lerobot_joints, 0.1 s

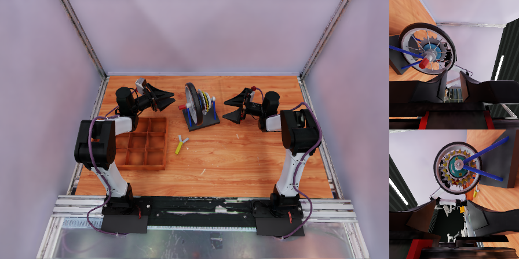R joints 4 116 54 58 -69 89, 392 -107 154, 29 96 -3, -7 0 -100, 87. L joints -2 101 49 51 55 -90, 406 133 218, 54 -84 -1, 3 0 100, 36. Camera -181 8 936, 51 3 -86, 2 -100 -2
{"right_j1.pos": 3.9, "right_j2.pos": 116.2, "right_j3.pos": 53.7, "right_j4.pos": 58.0, "right_j5.pos": -69.2, "right_j6.pos": 88.9, "right_grip.pos": 98, "left_j1.pos": -1.7, "left_j2.pos": 101.2, "left_j3.pos": 49.4, "left_j4.pos": 50.7, "left_j5.pos": 55.5, "left_j6.pos": -89.8, "left_grip.pos": 41}

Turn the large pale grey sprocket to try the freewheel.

{"right_j1.pos": 3.9, "right_j2.pos": 116.2, "right_j3.pos": 53.7, "right_j4.pos": 58.2, "right_j5.pos": -69.2, "right_j6.pos": 88.9, "right_grip.pos": 100, "left_j1.pos": -1.7, "left_j2.pos": 101.0, "left_j3.pos": 49.8, "left_j4.pos": 50.9, "left_j5.pos": 55.5, "left_j6.pos": -89.4, "left_grip.pos": 41}
